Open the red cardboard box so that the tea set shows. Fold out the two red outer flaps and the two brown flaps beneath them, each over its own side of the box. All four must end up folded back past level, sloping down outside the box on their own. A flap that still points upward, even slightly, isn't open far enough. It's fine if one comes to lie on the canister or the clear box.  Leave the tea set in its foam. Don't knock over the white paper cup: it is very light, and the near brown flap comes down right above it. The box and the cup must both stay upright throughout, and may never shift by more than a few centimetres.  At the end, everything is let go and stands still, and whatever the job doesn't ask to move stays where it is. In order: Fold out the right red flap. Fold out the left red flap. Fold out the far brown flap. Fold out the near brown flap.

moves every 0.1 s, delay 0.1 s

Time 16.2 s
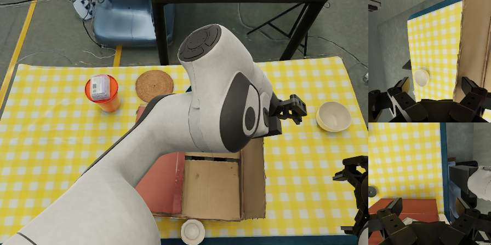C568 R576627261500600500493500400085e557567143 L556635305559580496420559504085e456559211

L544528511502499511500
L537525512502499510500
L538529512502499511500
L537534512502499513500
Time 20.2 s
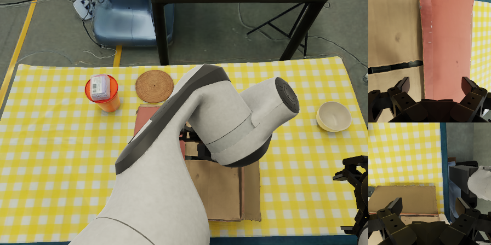C568 R576627261500600500493500400085e557567143 L498663302448585500415448507085e465563213

L495500509504499506500
L495500509504499506500
L495500509504499506500
L497501508503499505500
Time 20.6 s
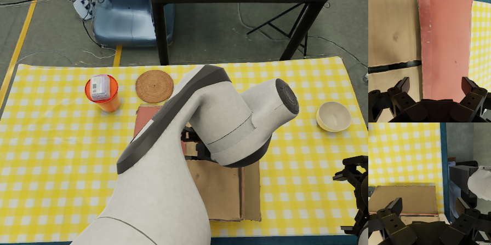C568 R576627261500600500493500400085e557567143 L497663302446584501416446506085e465563213

L499501507502499504500
L501500505
L502499504
L502498503
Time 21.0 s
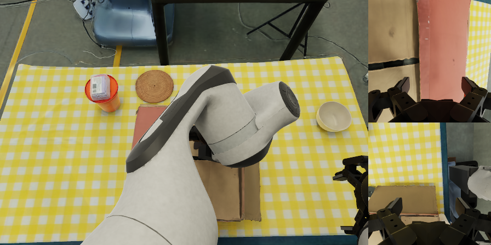C568 R576627261500600500493500400085e557567143 L497664304442582502418442504085e467564214

L501498501
hold
hold
L499500499
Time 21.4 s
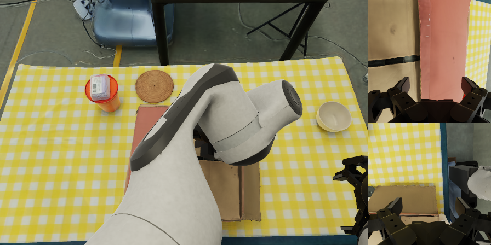C568 R576627261500600500493500400085e557567143 L497663304442581503419442503085e468564214

L499501498
L499501498
L499501498
L499501498
L499501498
L499501498
L499501498
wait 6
L497504500
L494509500
L492513500
L490515501
L489513502
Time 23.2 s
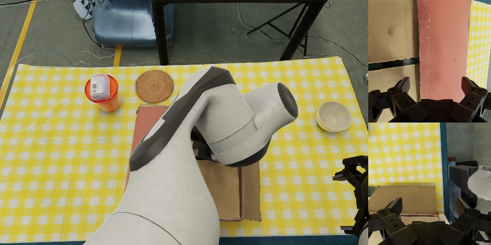C568 R576627261500600500493500400085e557567143 L496666304442581502419442504085e468564214

L489510502
L489506503
L488503503
L485500504501501501500
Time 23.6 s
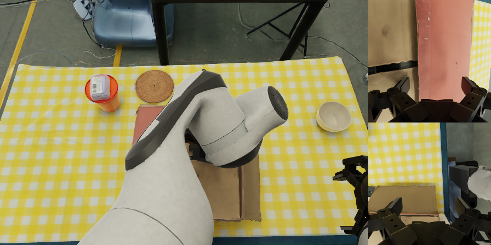C568 R576627261500600500493500400085e557567143 L493669304442582501418442504085e467564215

L482499504501501503500
L482494504501501503500
L484488504501501504500
L485476503501501504500
